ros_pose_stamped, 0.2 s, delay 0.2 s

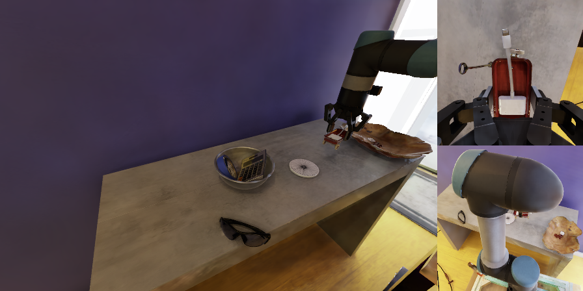R 424 126 137, 0 1 -100, -99 -11 0, 47. Camera 120 759 452, 75 -39 -54, -47 -88 -2
pose: {position: {x: 0.4238, y: 0.1256, z: 0.1374}, orientation: {x: -0.746, y: 0.665, z: 0.001, w: 0.002}}
gripper: {position: 0.0467}

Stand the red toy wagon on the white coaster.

pose: {position: {x: 0.4426, y: 0.2198, z: 0.1324}, orientation: {x: -0.747, y: 0.665, z: 0.001, w: 0.001}}
gripper: {position: 0.0064}
